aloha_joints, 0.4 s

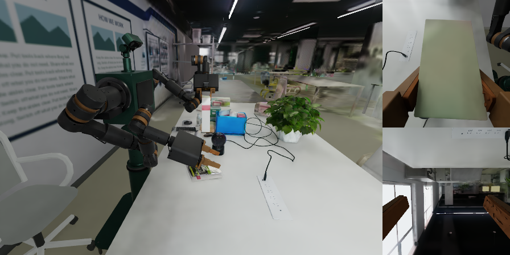R joints 134 -125 101 137 -26 -100 -32, 457 -443 262, 94 -1 -35, 1 100 1, 72. L joints -145 -104 127 -111 -56 108 2, 412 27 369, 4 -71 -71, -100 -4 -2, 42. Camera 429 -985 567, -9 94 -34, 100 10 0
[-2.524, -1.820, 2.212, -1.939, -0.981, 1.890, 0.029, 0.58, 2.336, -2.177, 1.759, 2.384, -0.450, -1.751, -0.551, 1.00]

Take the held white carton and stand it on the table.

[-2.530, -1.833, 2.231, -1.923, -1.009, 1.875, 0.038, 0.49, 2.336, -2.177, 1.759, 2.384, -0.450, -1.751, -0.551, 1.00]
